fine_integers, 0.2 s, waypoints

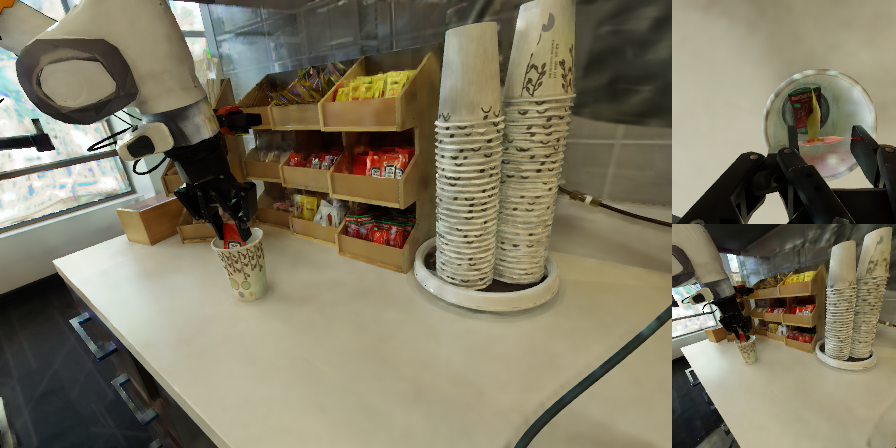R 460 -30 128, 20 8 -98, 38 -93 0, 45. Camera 206 -510 342, 67 63 -39, 65 -75 -11
45984,-2956,12830,-30272,-5918,-3308,4456

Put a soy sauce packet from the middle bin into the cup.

46251,-2922,12187,-30311,-5895,-3323,2967
